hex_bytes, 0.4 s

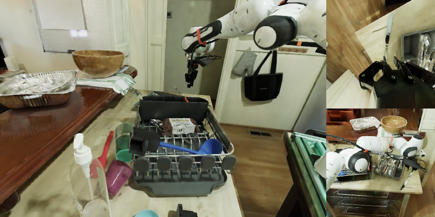R 192 350 1055, 0 100 1, -57 1 -82, 30. Camera 452, 2 45 89, 100 -4 0

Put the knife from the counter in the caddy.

7FF7BB8368027E085DA47
